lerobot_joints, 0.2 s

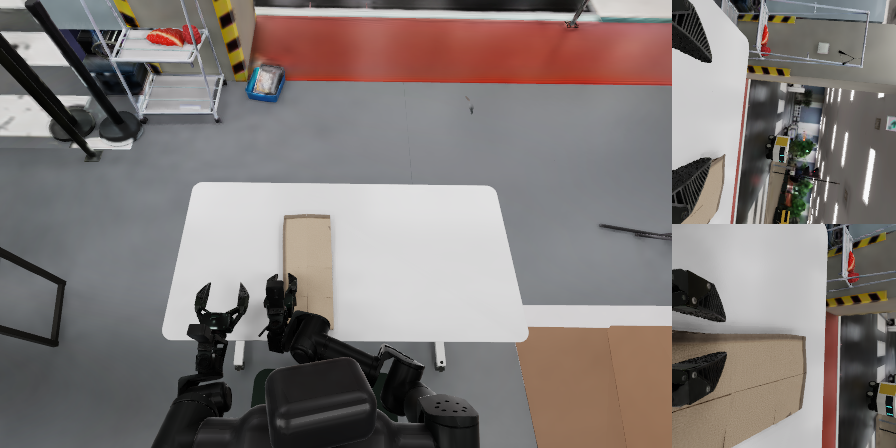R joints -26 -1 68 -88 -49 17 -70, 454 141 62, 85 7 -53, 8 -100 0, 34. L joints 31 4 11 -113 16 -10 -11, 422 302 134, 100 -2 -3, -2 -99 12, 95. Camera 64 -19 1214, 46 -1 -89, 2 -100 2
{"right_j1.pos": -25.7, "right_j2.pos": -1.3, "right_j3.pos": 67.8, "right_j4.pos": -88.3, "right_j5.pos": -48.9, "right_j6.pos": 17.2, "right_j7.pos": -69.6, "right_grip.pos": 36, "left_j1.pos": 31.4, "left_j2.pos": 3.7, "left_j3.pos": 11.4, "left_j4.pos": -113.1, "left_j5.pos": 15.9, "left_j6.pos": -10.2, "left_j7.pos": -11.2, "left_grip.pos": 100}

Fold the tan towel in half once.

{"right_j1.pos": -26.8, "right_j2.pos": -3.6, "right_j3.pos": 68.2, "right_j4.pos": -94.7, "right_j5.pos": -52.1, "right_j6.pos": 19.8, "right_j7.pos": -73.8, "right_grip.pos": 79, "left_j1.pos": 31.4, "left_j2.pos": 3.7, "left_j3.pos": 11.4, "left_j4.pos": -113.1, "left_j5.pos": 15.9, "left_j6.pos": -10.2, "left_j7.pos": -11.2, "left_grip.pos": 100}
